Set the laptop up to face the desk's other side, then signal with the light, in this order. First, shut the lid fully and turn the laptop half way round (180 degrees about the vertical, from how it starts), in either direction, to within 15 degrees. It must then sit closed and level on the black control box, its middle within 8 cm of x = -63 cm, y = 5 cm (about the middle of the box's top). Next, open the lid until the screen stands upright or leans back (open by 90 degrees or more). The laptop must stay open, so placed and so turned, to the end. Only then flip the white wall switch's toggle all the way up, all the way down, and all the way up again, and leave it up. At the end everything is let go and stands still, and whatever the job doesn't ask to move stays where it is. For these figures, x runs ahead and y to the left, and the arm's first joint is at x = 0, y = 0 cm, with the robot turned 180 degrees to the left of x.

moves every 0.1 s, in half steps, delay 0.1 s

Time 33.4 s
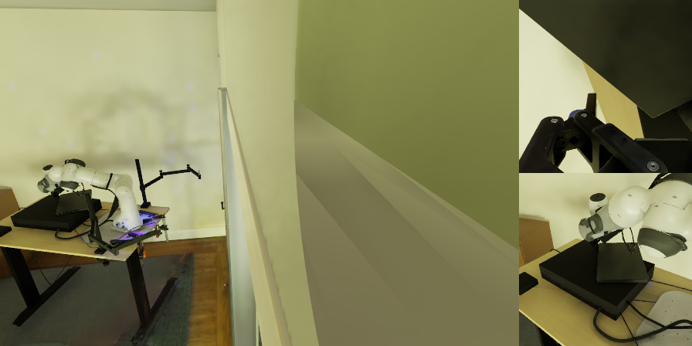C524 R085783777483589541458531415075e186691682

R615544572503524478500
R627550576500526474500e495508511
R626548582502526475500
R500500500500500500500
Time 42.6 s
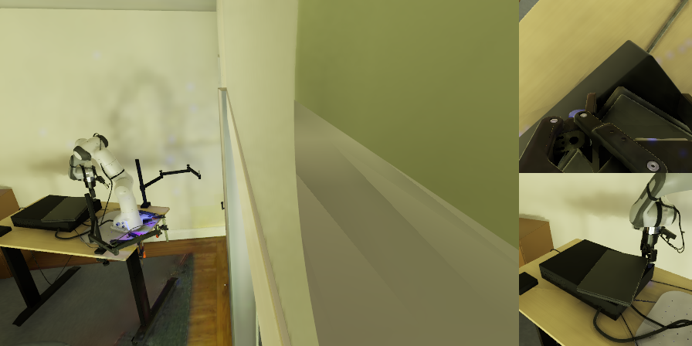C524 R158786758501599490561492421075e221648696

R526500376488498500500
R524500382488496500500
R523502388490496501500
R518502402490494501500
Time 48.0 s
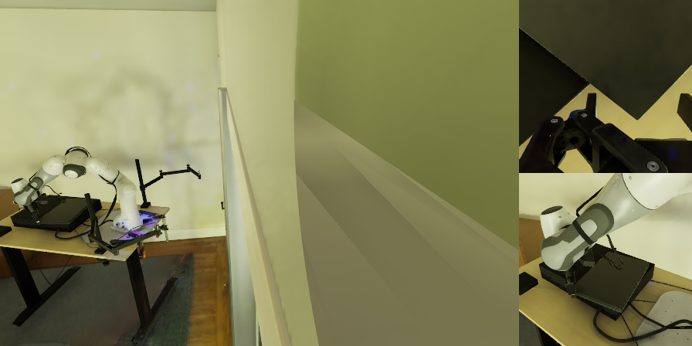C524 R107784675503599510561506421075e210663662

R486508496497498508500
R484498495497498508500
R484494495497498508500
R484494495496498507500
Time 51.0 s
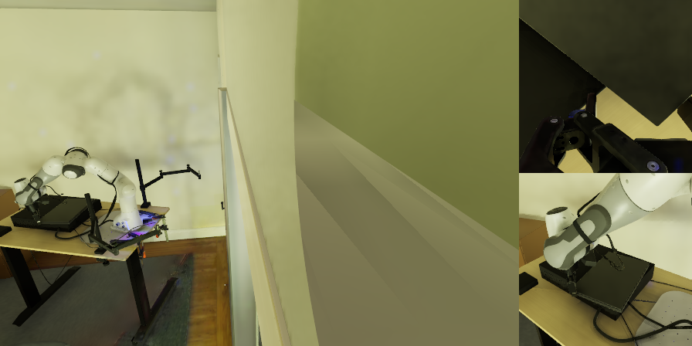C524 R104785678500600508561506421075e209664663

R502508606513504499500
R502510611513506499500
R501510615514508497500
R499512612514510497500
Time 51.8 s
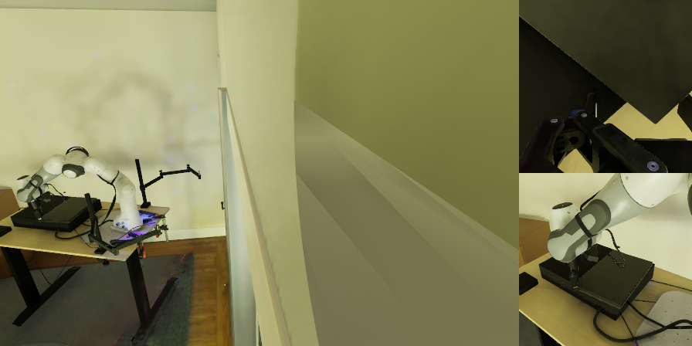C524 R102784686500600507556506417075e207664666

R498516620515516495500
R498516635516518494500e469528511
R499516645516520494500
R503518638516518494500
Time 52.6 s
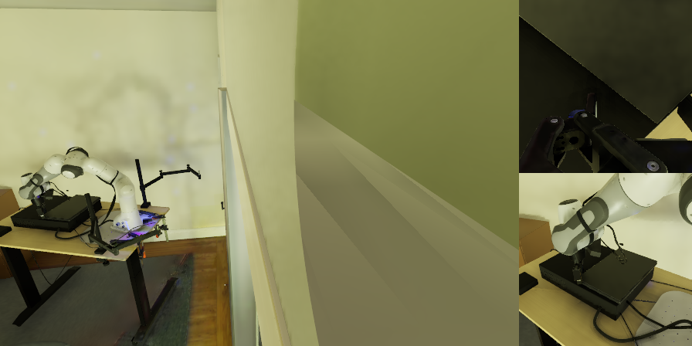C524 R100784696500600507547506412075e205665668

R512518603514510493500
R514518600514510493500
R513518597514508493500
R514518595516508494500
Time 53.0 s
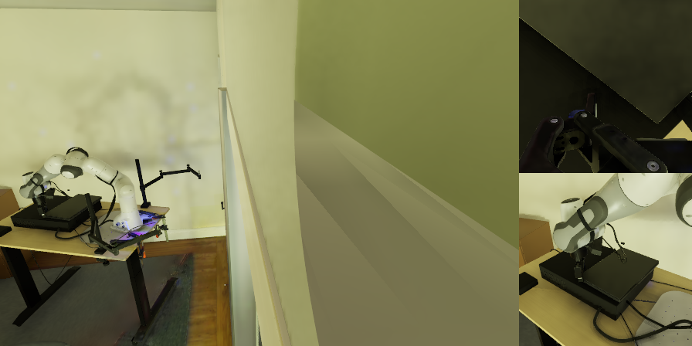C524 R100784700501600506544505410075e204666669

R514516588516506494500
R515518584516506494500
R514516581514504493500
R515518579514504493500
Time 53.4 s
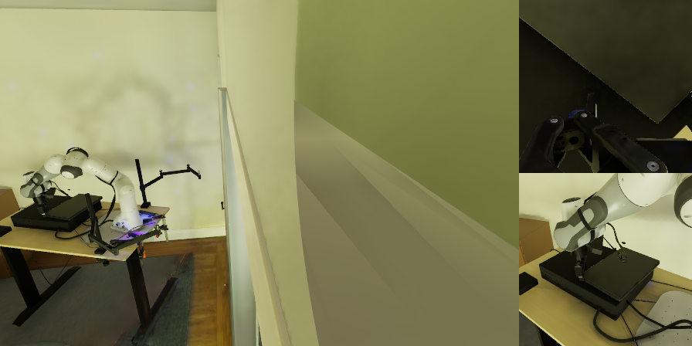C524 R100784702501600506542505410075e204666670

R500500500500500500500
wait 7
R499466494
R498432489
R524418475497478501500
R555414464494458498500
R599440457492428497500
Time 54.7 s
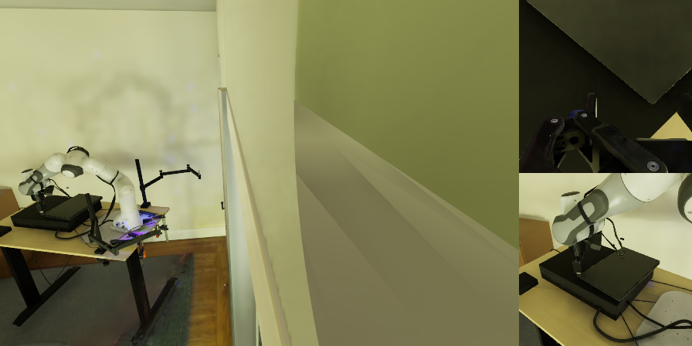C524 R098776699497600505549506413075e207662671

R638466453491408496500
R659486453487396498500
R665496448484388502500
R666498443483386504500
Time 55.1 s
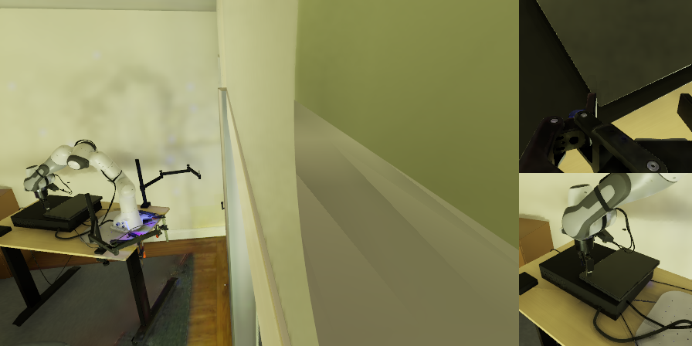C524 R112772694499600500580501440075e217653675

R664494442482384505500
R658492441482384505500
R654490443483386508500
R640490446483396508500
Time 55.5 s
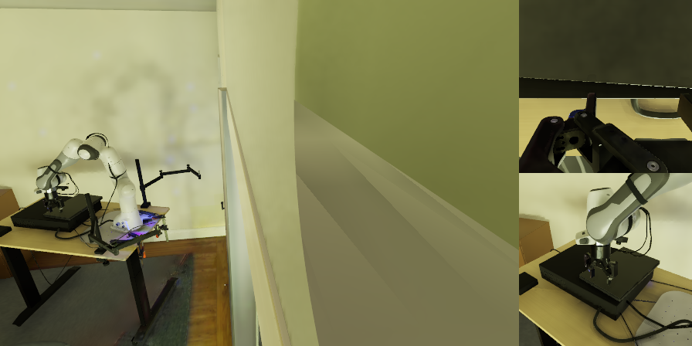C524 R133772687502600491600497493075e231643684

R630492451485404509500
R597512465488426507500
R568532480493446507500
R538548493498466506500
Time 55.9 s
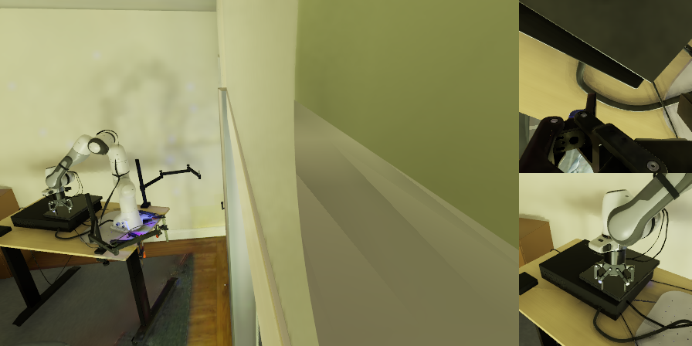C524 R149772681506598484593500536075e242639692

R518558502501482506500
R505558503501492503500
R496556507
R493552507
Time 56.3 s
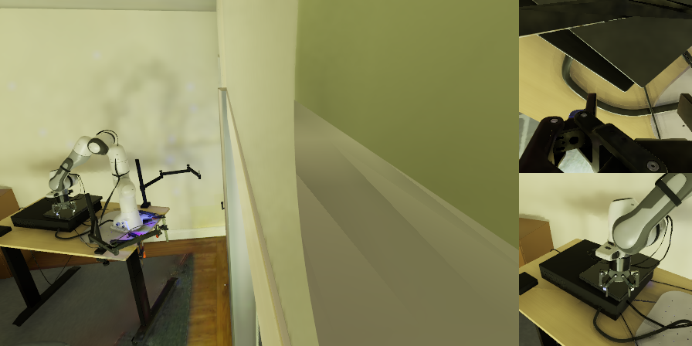C524 R153778681506598482589503545075e241639692

R492548509
R491534506
R492524502
R491514499
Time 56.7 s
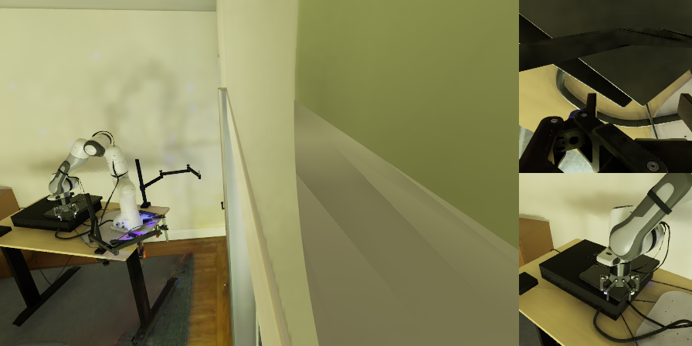C524 R153784683506598482589503546075e237640688

R489508498
R491506499
R492506497
R494508498
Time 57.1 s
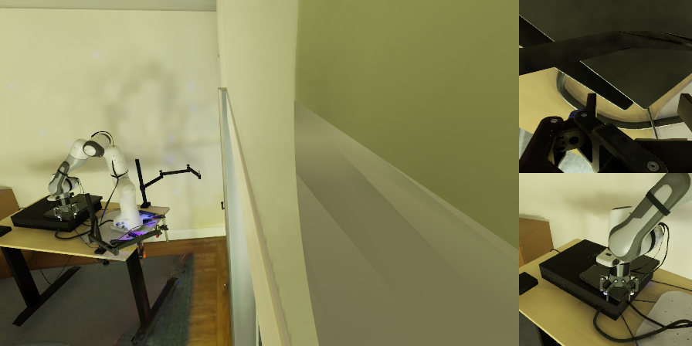C524 R152784683506598483589503546075e236641687

R496506499
R497504501
hold
hold
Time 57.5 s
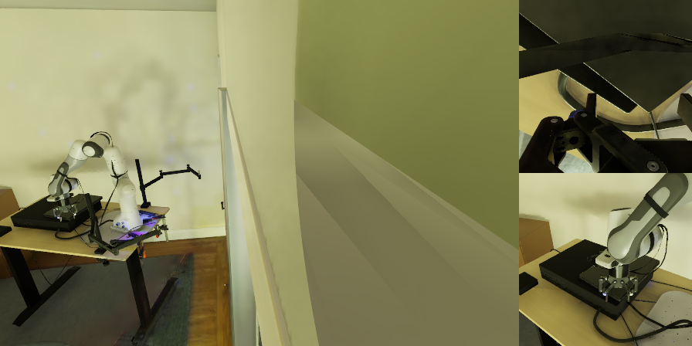C524 R152785683506599484589502546075e235641686

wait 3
R497500501
R490500505
R482502510500498500500
R479504515
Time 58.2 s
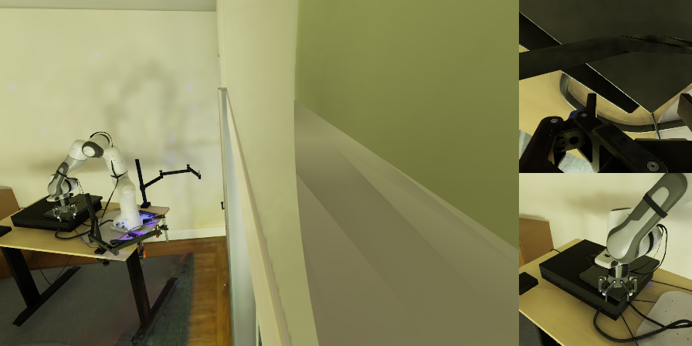C524 R151785682505599484589503546075e235641686

R476504518502498501500
R476504518
R472502520502500501500
R464500522502500504500
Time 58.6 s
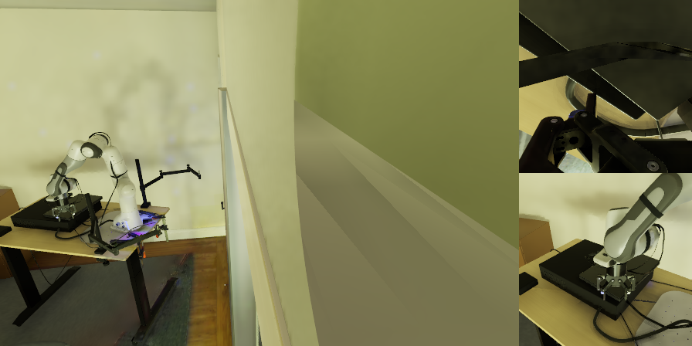C524 R149785683504599483588504546075e233642685

R454498527505500508500
R444498531506500509500
R434496531507500512500
R425496535508502513500
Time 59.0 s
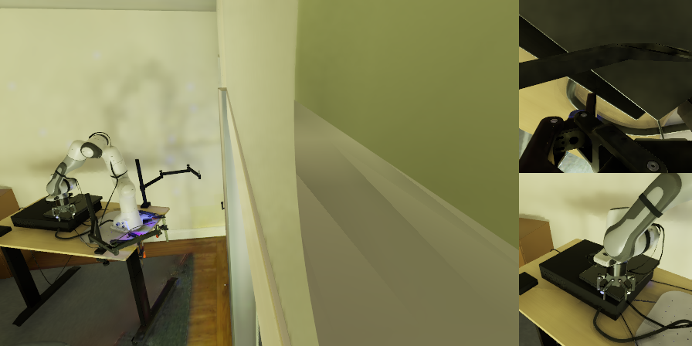C524 R149785683504598483589504545075e233642685

R416496534508506513500
R413498532510508511500
R406500532510512511500e452526464
R394500534510516511500
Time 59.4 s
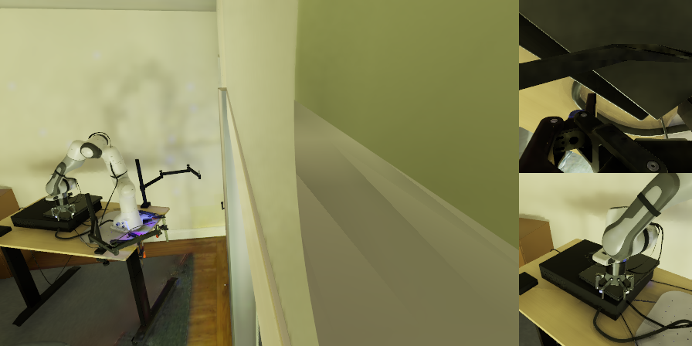C524 R146784683503598482590505544075e232642685

R395502537511514509500
R393500540511518509500e441534462
R382500542511520509500
R388502547512518508500
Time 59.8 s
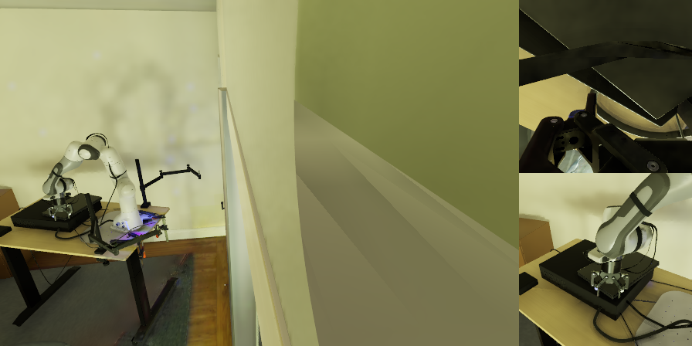C524 R140784683500598481592507538075e229644683

R404502545511518505500e445536467
R396500547510520507500
R403502547511518505500
R391502553510522507500e438542467
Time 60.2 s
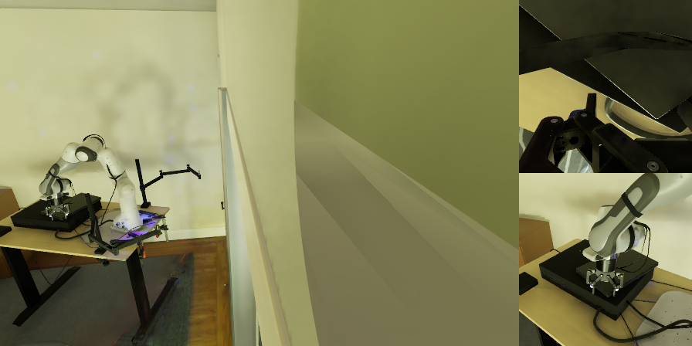C524 R136784684500598482594507534075e226646680

R384502558510524507500
R394504557511520505500
R405504558511518505500e443542475
R399502561511522505500
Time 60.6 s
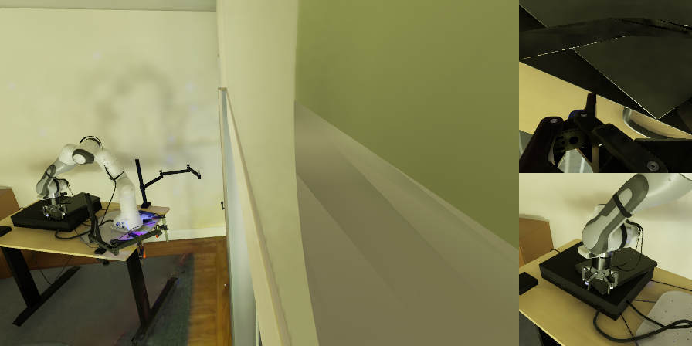C524 R129784685498598482596507526075e222648678

R402502563511520505500
R404502564511520505500e441544481
R395502570511524505500
R401504567511520505500
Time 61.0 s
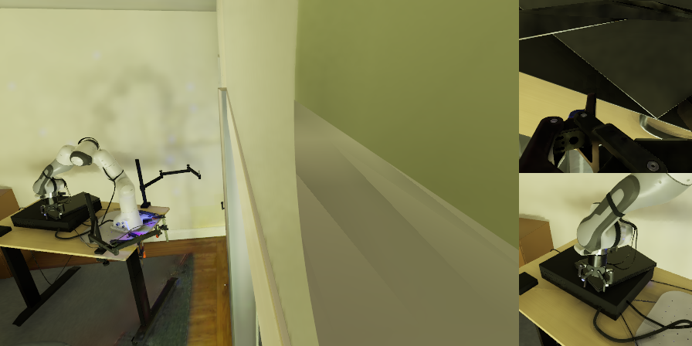C524 R123784687497598482598507519075e219651677

R406506568511522505500e443548482
R397506574511524505500
R395508577513524506500e434554484
R386506583513526506500
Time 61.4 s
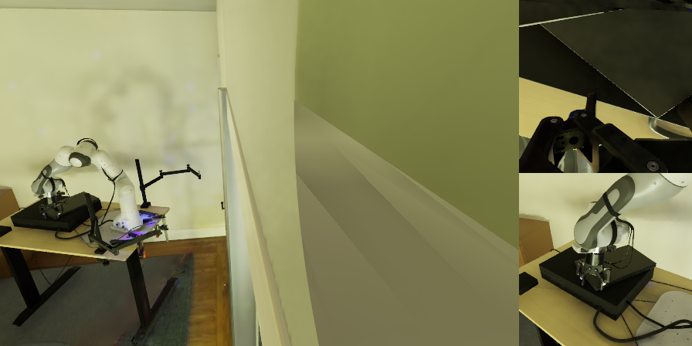C524 R120784687497598481599506515075e217652676

R380506589513528506500e426564485
R382506590513526506500e428564486
R398508584514520504500
R392508592516524505500e433562490
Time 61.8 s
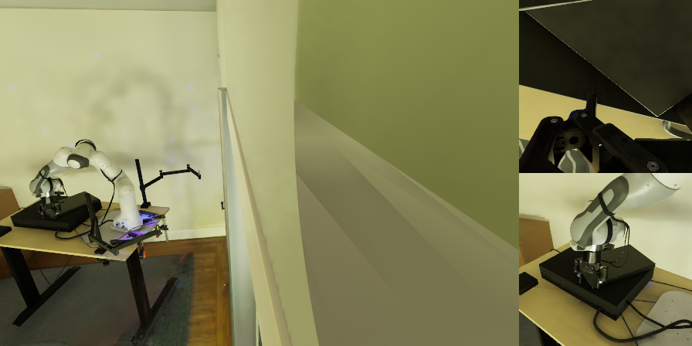C524 R116784689496598481599506509075e214654676

R384508598514528504500e426568493
R386512598516524505500
R393514598516524505500e431566493
R393512598516522505500e431566493
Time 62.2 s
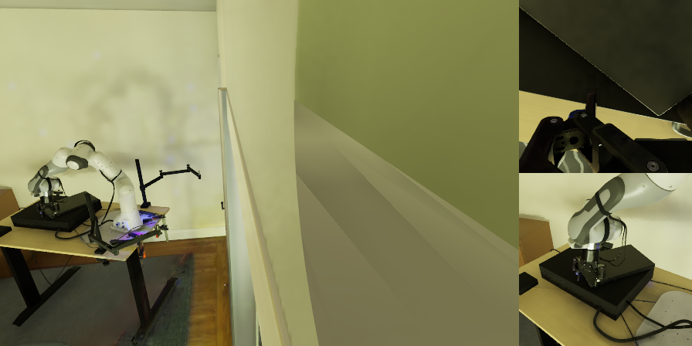C524 R112783690495598481600505504075e212656676

R403516594517520506500e435562494
R397516600517524506500e431568496
R399518601517522506500
R416516593514520504500
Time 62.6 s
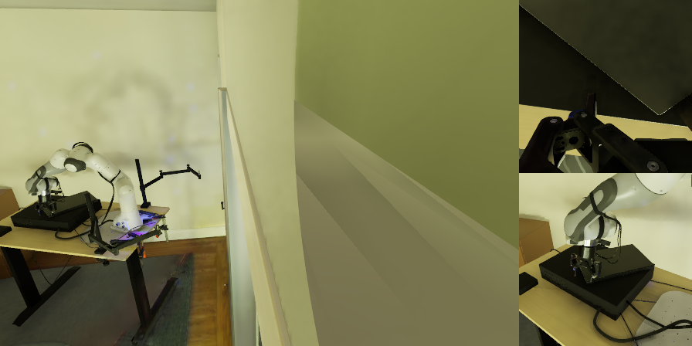C524 R105783694494598482600506496075e208659675

R426516588514518504500
R418514600516522505500e445560505
R411514607516526505500
R416518603516522505500
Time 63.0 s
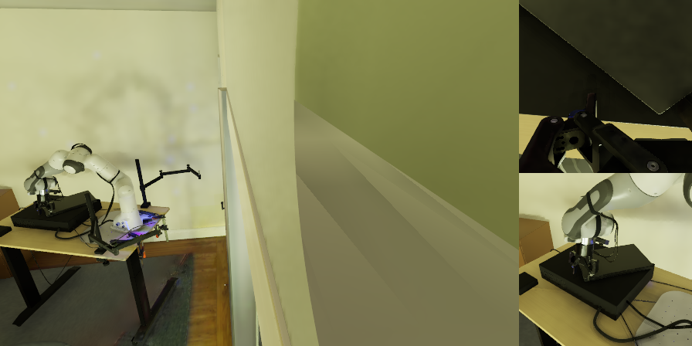C524 R101783696493598482599505490075e206662676

R420516605517524504500e444564509
R414516614517526504500
R426518607515522503500e446562510
R414516621517528504500e441570514
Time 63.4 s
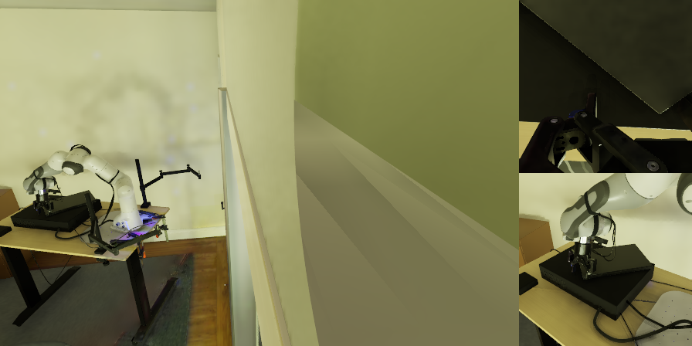C524 R098783698492598482599505486075e203664676

R416514622517526504500
R426518617517522504500e448564514
R420518622517524504500e443570518
R427516620517522504500e445568519
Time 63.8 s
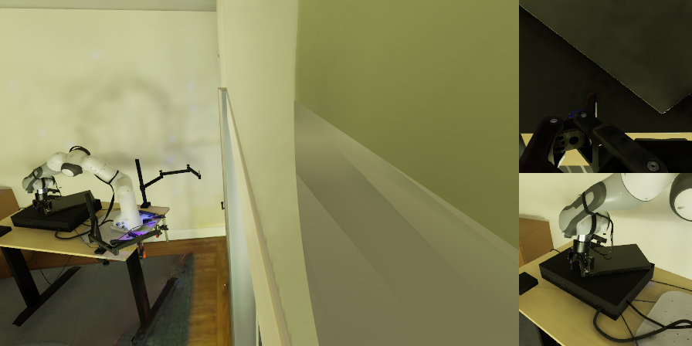C524 R094783701491598482598505479075e201667677

R427516620518522505500
R437518612517516504500e453560517
R439516613517518504500
R430516626519522503500e450566522
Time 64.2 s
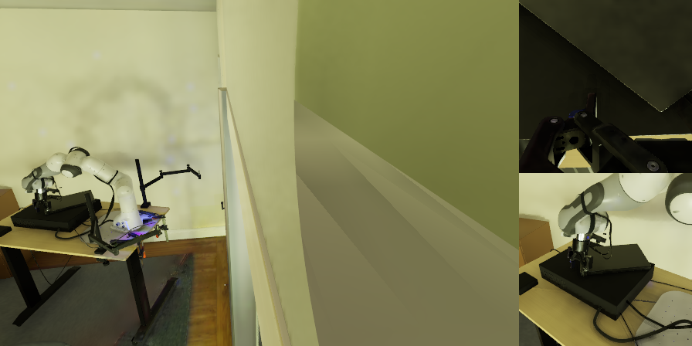C524 R091784702491598482597505476075e199669677

R432514630518522502500e449566527
R449516612518516502500
R444516619519518503500e456558519
R441514624519518503500
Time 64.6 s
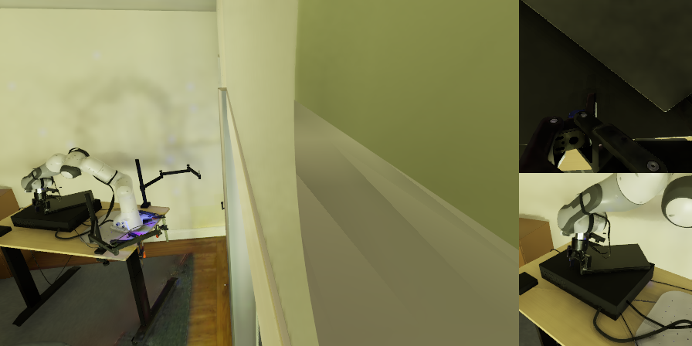C524 R089783705490598482596505471076e197671678

R451516612518514502500
R466518597518510502500
R476518585516508501500
R483518577518506502500
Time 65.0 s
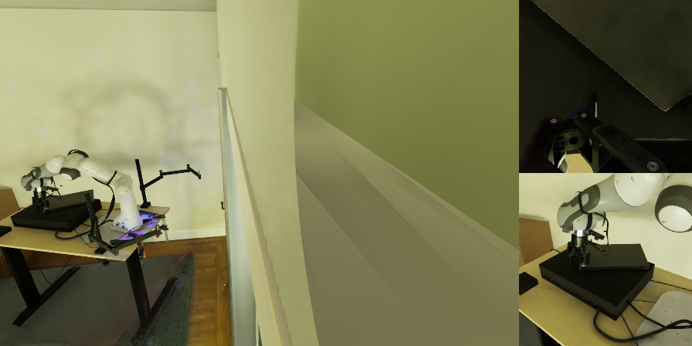C524 R084783710489598483594505466075e195674680

R485518574518506502500
R500500500500500500500
hold
hold
hold
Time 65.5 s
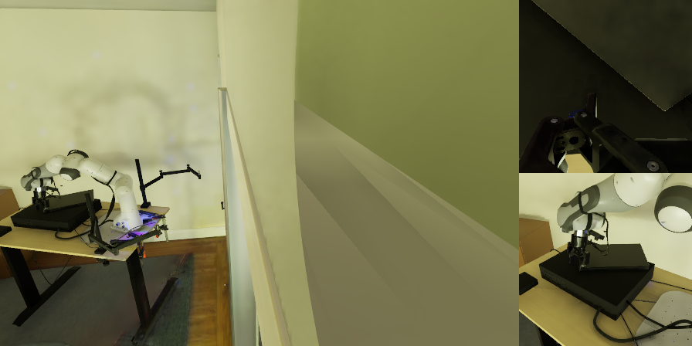C524 R084783710489598483594505466075e195674680

R501498503
R499496504
R499496504
R499496504
R499496504
R499496504
R501496503
R501496503
R504464498
R507432493
R527420520
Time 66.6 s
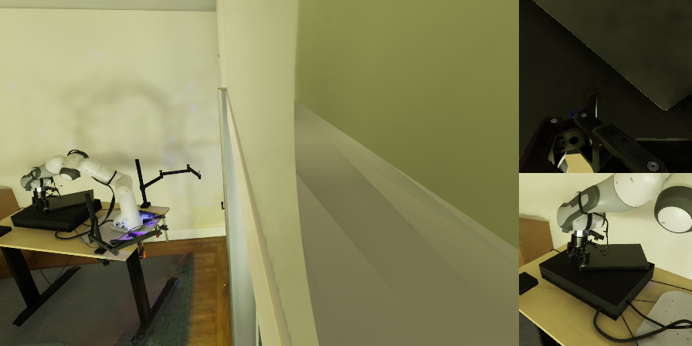C524 R084782710488598483594506467075e195674680

R552416548502502494500
R586442592500502488500
R611468620500504486500
R622490635498502484500
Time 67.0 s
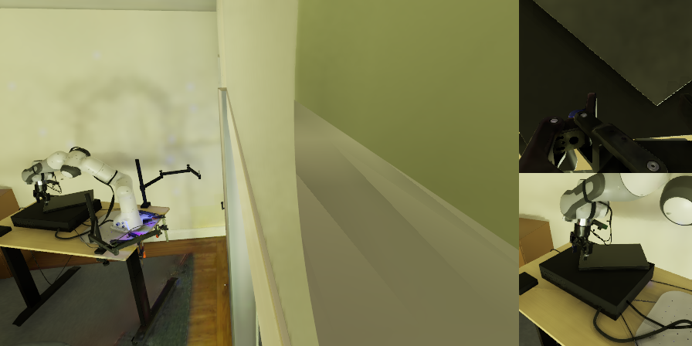C524 R086772719487598487594508466075e198669681

R626500639498500484500
R624500636497498486500
R621498633497498486500
R617496628497498486500
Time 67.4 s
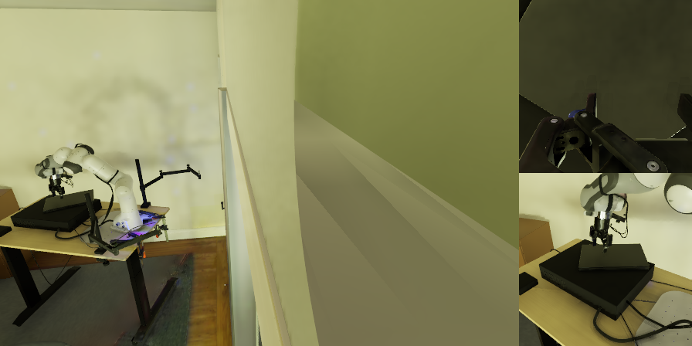C524 R101771744492599490593504463075e200665688

R615496627497498486500
R612498628499498487500
R611498627499498487500
R605498621498498489500
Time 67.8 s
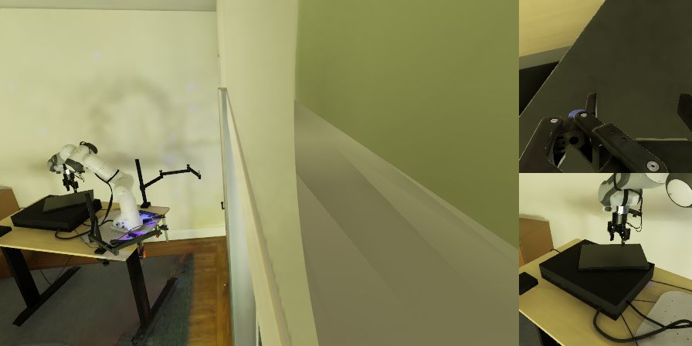C524 R115771767496600492593501462075e201664695

R599500612496496488500e498508547
R588502600496496488500e493514543
R576504592499496487500
R559510579499498487500
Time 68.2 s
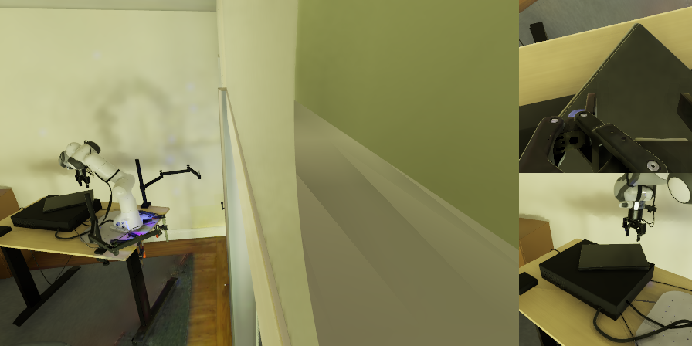C524 R129769786499600493592498462075e201665702

R552514570499498487500
R539532547498496489500
R531548530497496491500
R519558508495496492500
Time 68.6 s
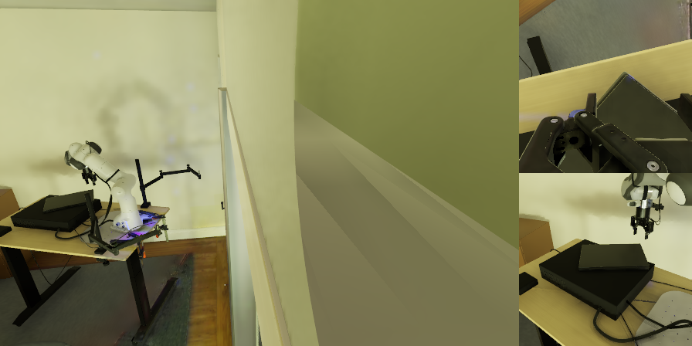C524 R136771797502600495592496461075e200667706

R507562493496498495500
R497558486
R493554486
R494548487
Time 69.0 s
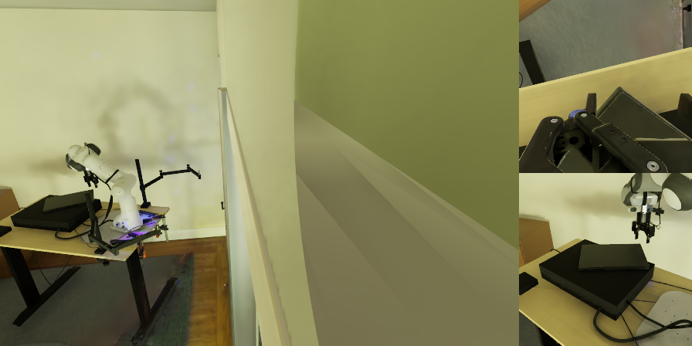C524 R138778797505600494592493462075e197671707

R496544488
R498534492
R500526493
R502518494
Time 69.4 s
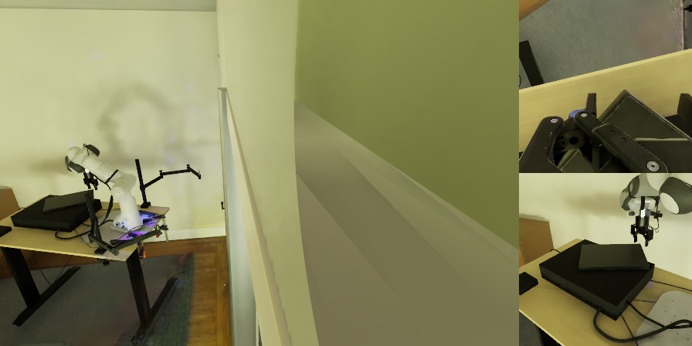C524 R137782796506600495592493462075e196673707

R502514494
R502512494
R502512494
R502508494
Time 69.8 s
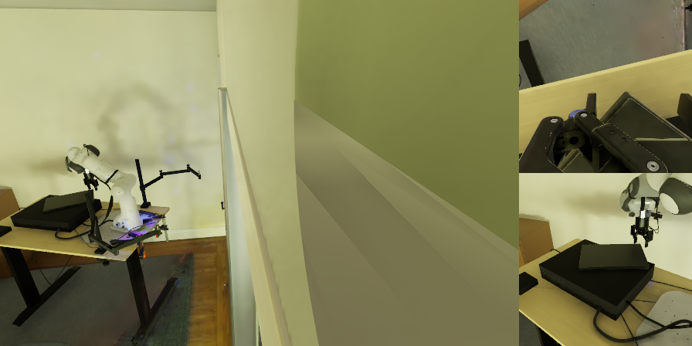C524 R137784796505600494592493462075e196673707

R502502494
R501498496
R499494494
R499494494
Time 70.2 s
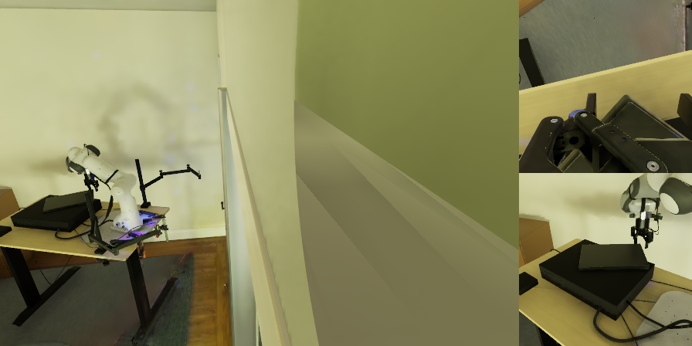C524 R137785796505600493592493462075e196673708

R501494496
R502496497
hold
hold
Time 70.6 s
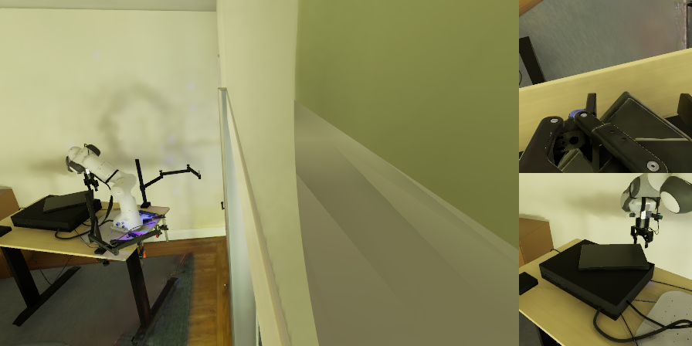C524 R137784796504600493592494462075e196673708

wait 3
R502502497
R504504491
R506506483
R508506477
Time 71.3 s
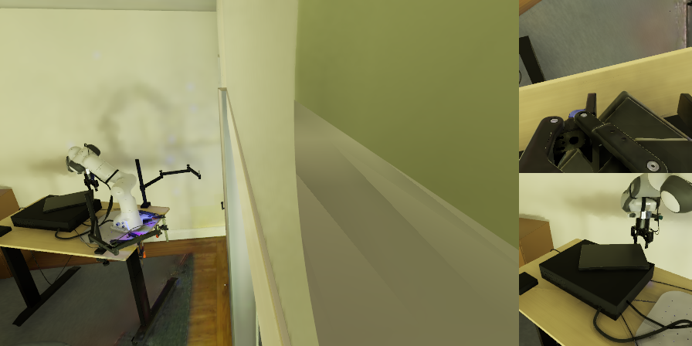C524 R138785795504600493592493462075e196672708

R510504473
R511502472498500499500
R515500467495500497500
R517502456492500495500
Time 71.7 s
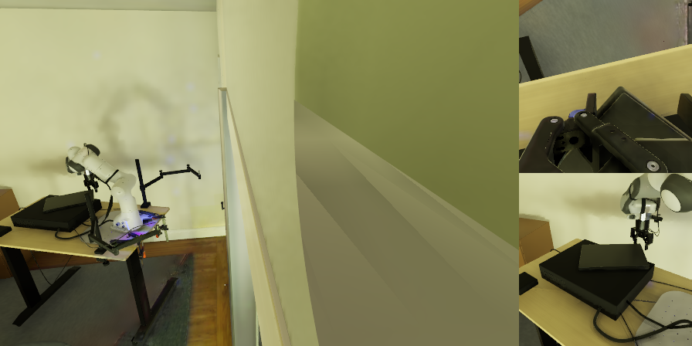C524 R138786793504600494592494462075e197671706

R521504442487500494500
R526506431485500493500
R530508421484502492500
R533510412482502491500
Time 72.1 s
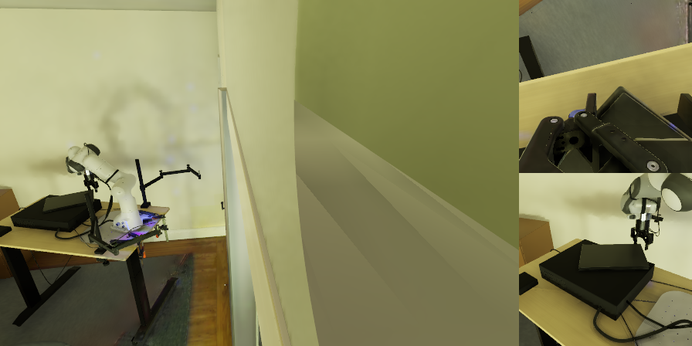C524 R138785793503600494592495462075e197670706

R538512408482506491500
R542512406485508490500
R544514402485510490500
R546514408485512490500
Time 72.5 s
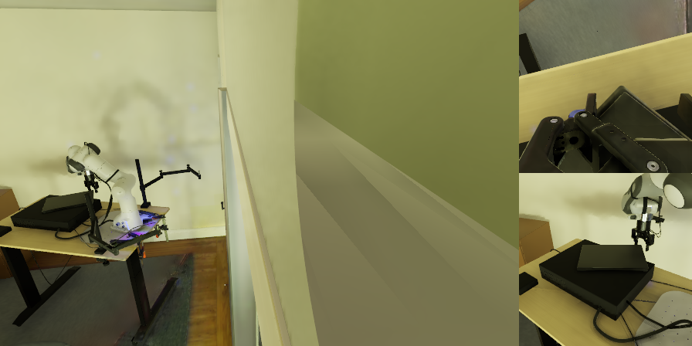C524 R140785790503600492592494460075e199668704

R550514397485516490500e521466456
R557514387485518490500
R556514391485516490500
R552516395485514490500
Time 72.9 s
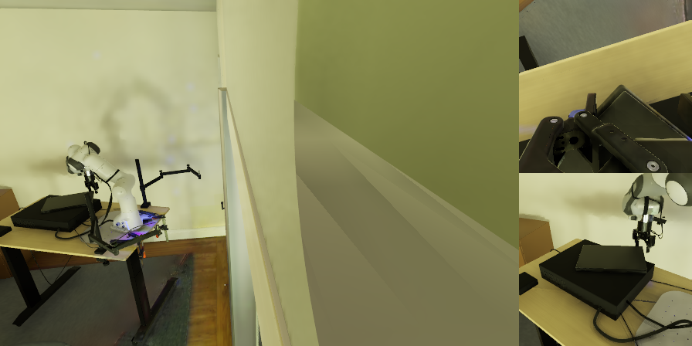C524 R143785786503600492589494455075e200666702

R548516400485514493500
R545516401485514493500
R547516399485514493500
R544516402485514493500
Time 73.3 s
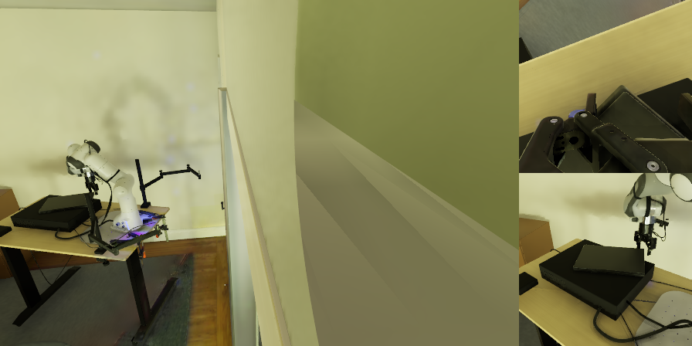C524 R146785780502600492586494450075e203662698

R544516402484514492500e523474468
R548516393484518492500
R548516390484516492500
R551516385484518492500e533468460
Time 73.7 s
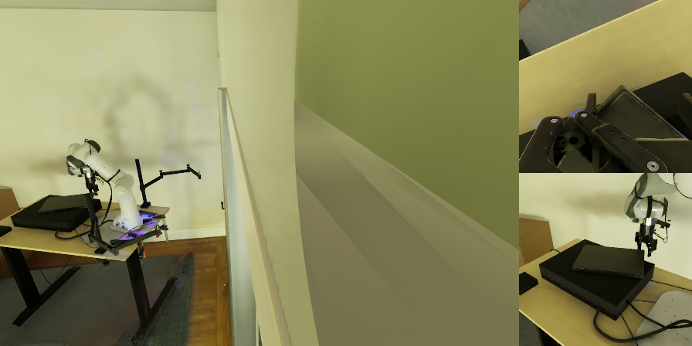C524 R148785778501600492584495447075e205660696

R556516374484520492500e539464454
R550516380484516492500
R548516379484518492500e538468460
R552516369482520491500e543464456
